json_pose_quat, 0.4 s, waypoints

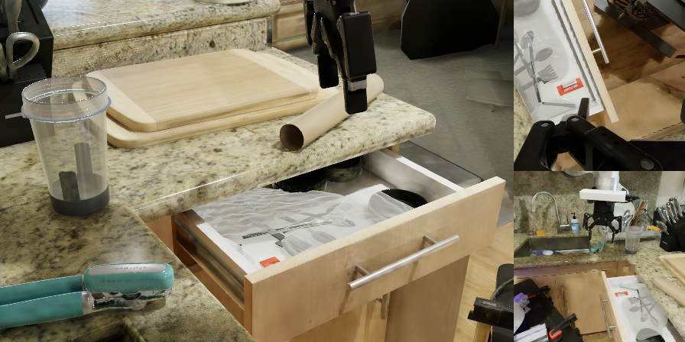R 383 -101 341, -15 -3 -99, -54 84 6, 89. Camera 236 538 590, 32 -83 -46, -93 -36 0
{"arm": {"position": [0.383, -0.101, 0.341], "rotation": [0.075, 0.282, -0.956, -0.008], "gripper": 0.089}}

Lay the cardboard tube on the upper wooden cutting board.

{"arm": {"position": [0.449, -0.264, 0.332], "rotation": [0.034, 0.499, -0.866, 0.001]}}
